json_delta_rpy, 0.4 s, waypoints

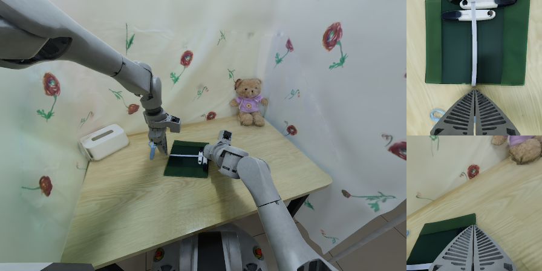R 478 -10 18, 79 17 -59, -8 -92 -37, 0. L 443 203 26, 5 0 -100, -100 8 -5, 0. Base. Camera -112 24 578, 78 -1 -63, -1 -100 -1

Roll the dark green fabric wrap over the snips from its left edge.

{"right": {"position": {"x": -2.7, "y": 0.0, "z": -5.9}, "rotation": {"roll": -0.3, "pitch": 0.6, "yaw": 0.2}}, "left": {"position": {"x": 2.6, "y": -6.5, "z": -3.7}, "rotation": {"roll": 0.2, "pitch": -0.1, "yaw": -0.6}}, "base": {"forward": 0.1, "left": -0.2, "turn_left": 0.0}}
